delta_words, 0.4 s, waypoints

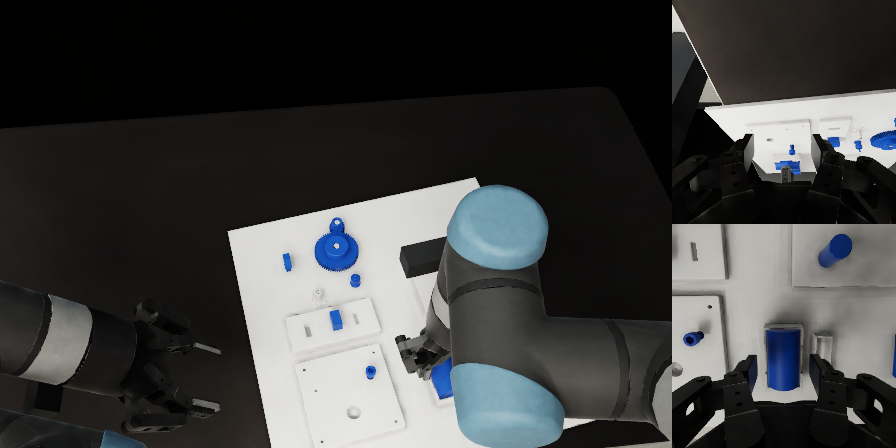R 129 698 282, 0 100 0, 97 0 26, 46. L -145 657 246, 67 74 6, -9 0 100, 51. Camera 755, 0 82 57, 100 0 0

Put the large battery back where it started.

R down 14 near 1 tipaway 0 close 1 L right 0 open 1
